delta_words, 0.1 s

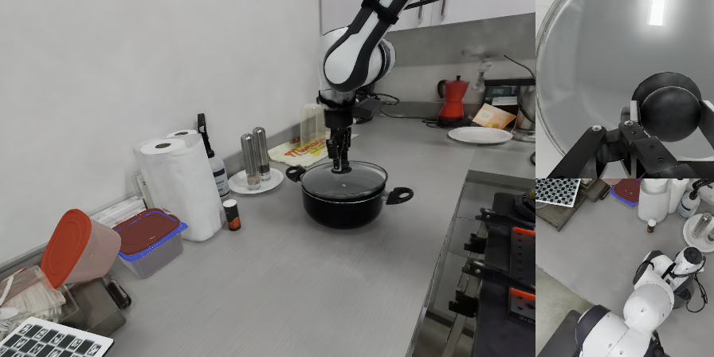R 177 323 693, 5 100 -6, -56 -2 -83, 47. Camera 484, -5 44 89, 99 11 0

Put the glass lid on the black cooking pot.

R left 2 down 9 away 2 tipaway 2 tipleft 2 close 40
